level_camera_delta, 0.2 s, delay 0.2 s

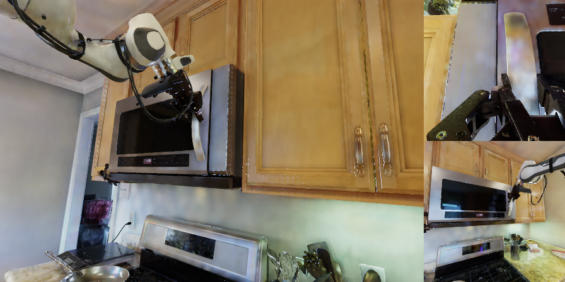R -63 -201 745, 47 71 53, -76 1 65, 33. Camera 524, -1 -17 99, 100 -4 0

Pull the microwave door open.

R422500434500513501467
